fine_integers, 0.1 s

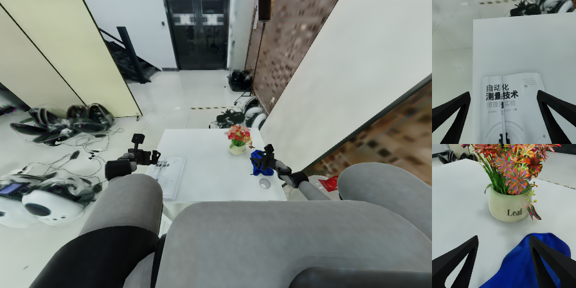R 521 -184 80, 73 60 -34, 63 -77 0, 68. L 471 400 169, 77 -9 -63, -11 -99 0, 89. Base. Camera 63 58 661, 70 0 -72, -1 -100 0
52065,-18386,7957,-21622,-7698,-15153,6830,47085,39991,16886,27904,-1540,13235,8859,0,0,0

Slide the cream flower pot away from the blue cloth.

52061,-18389,7946,-21638,-7693,-15139,6902,47086,39989,16885,27893,-1563,13239,8950,986,-4,0
